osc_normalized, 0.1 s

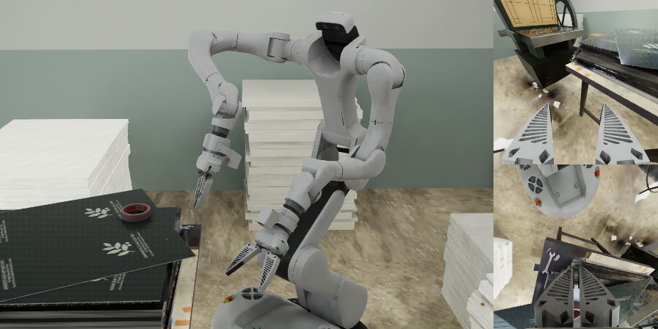R 390 -128 122, 41 -1 -91, 38 91 16, 11. L 522 223 38, 78 -1 -63, -1 -100 1, 119. Base. Camera 1476 1182 880, -67 -66 -34, -71 71 0

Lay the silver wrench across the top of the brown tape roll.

[-0.048, -0.014, -0.107, -0.018, 0.027, -0.098, 0.80, 0.000, 0.000, 0.000, 0.000, 0.000, 0.000, -0.98, 0.000, 0.000, 0.000]
